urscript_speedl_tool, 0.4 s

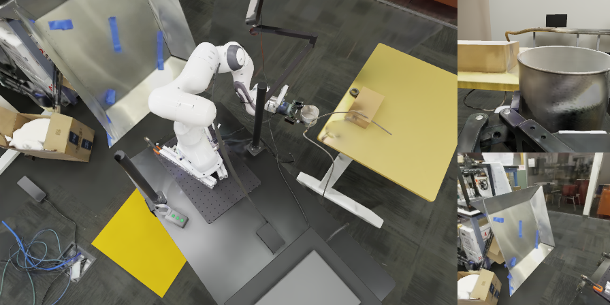R 409 1333 909, 90 -6 -44, -44 0 -90, 87. Camera 1280, -1 89 46, 100 1 0

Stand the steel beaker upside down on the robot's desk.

speedl(in_tool([0.066, 0.018, -0.264, -0.12, -0.17, -0.30]), a=5)
rq_move(116)
